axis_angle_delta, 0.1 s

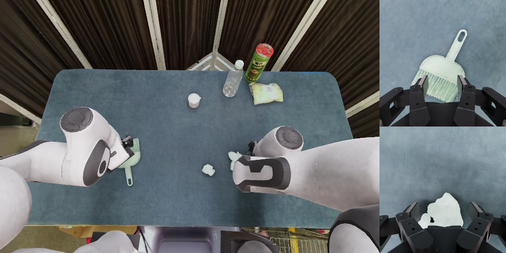R 350 -254 21, 0 0 -100, -98 -21 0, 78. L 329 255 104, 0 0 -100, -70 72 0, 46. Camera 160 -1 851, 37 1 -93, 7 -100 1

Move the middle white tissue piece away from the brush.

right position: 0.1 -0.1 0.1; rotation: 0.23 0.03 -0.97 0.6; gripper: 3.7
